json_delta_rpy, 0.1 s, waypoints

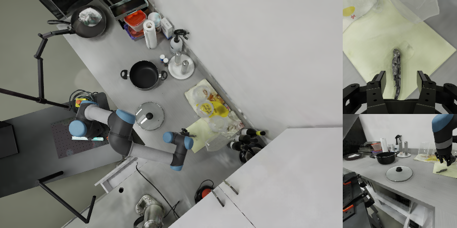R 571 -525 100, 40 -35 -85, -69 -73 -2, 45. Camera 490 -398 1473, 7 7 -100, 79 -61 1

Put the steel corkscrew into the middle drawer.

{"arm": {"position": {"x": 12.6, "y": -0.5, "z": -3.8}, "rotation": {"roll": -1.5, "pitch": 0.3, "yaw": 3.7}, "grip": 0.53}}
